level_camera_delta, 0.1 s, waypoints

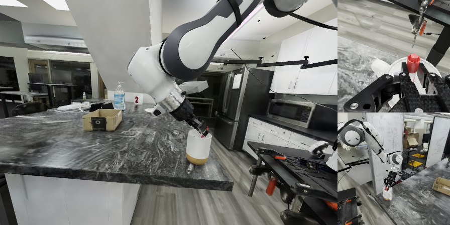R 145 152 414, 72 64 28, 36 0 -93, 18. Camera 273, 2 21 98, 100 -8 0

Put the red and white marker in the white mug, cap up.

R500500500499500500520
